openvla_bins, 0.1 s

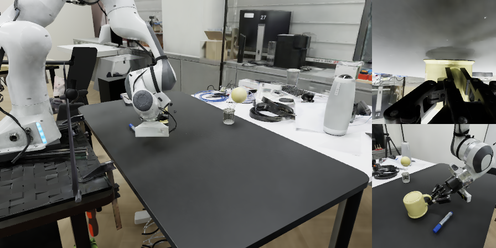R -137 -22 1255, 3 18 98, -100 0 3, 17. Camera 492, -1 -93 -37

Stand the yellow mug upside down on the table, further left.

128 130 129 128 128 128 0
